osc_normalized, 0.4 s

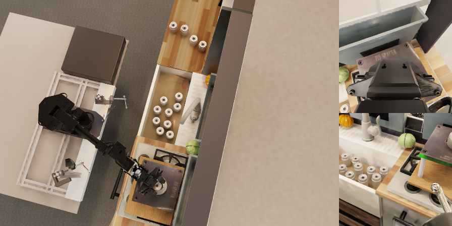R 363 -152 201, 58 -26 -77, -40 -92 1, 34. Camera 399 -114 1241, -5 20 -98, 97 24 0

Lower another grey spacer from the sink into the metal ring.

[-0.006, 0.003, -0.066, -0.008, -0.005, 0.003, 1.00]
